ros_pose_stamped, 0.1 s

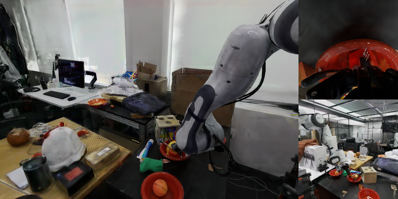R 609 48 67, 28 -13 -95, 38 92 -1, 3. Camera 244 584 604, 71 -61 -35, -65 -76 1
pose: {position: {x: 0.6095, y: 0.0484, z: 0.0669}, orientation: {x: 0.191, y: 0.969, z: -0.035, w: 0.153}}
gripper: {position: 0.0033}

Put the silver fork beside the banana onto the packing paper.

pose: {position: {x: 0.6084, y: 0.0488, z: 0.0931}, orientation: {x: 0.192, y: 0.969, z: -0.034, w: 0.152}}
gripper: {position: 0.0000}
